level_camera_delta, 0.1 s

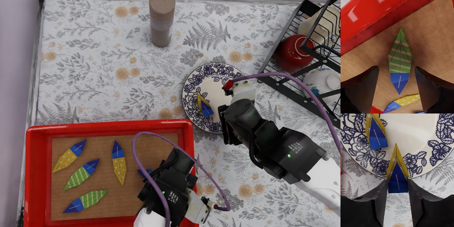R 197 645 56, -11 88 46, 96 -3 29, 34. L 12 691 -98, 18 98 -10, -46 0 -89, 59. Camera 723, 5 99 13, 100 -5 0

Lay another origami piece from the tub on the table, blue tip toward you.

R480503566504481504484 L497516490497500502501
